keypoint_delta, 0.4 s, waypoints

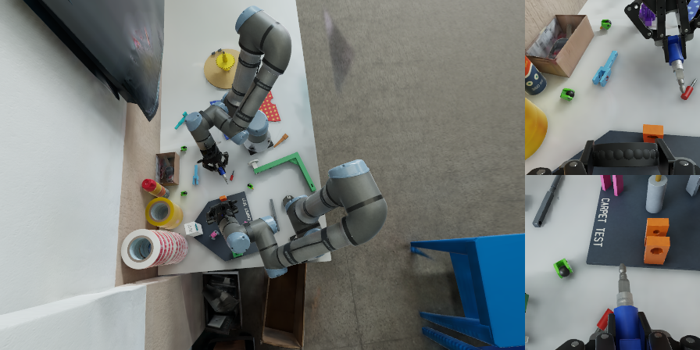R -199 1325 381, 30 81 -50, -91 9 -40, 23. L -203 1260 196, -39 74 54, 90 17 41, 57. Camera 1429, 0 96 26, 100 0 0

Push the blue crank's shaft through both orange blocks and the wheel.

R478529495492482471531482493 L488520534503510471572530510
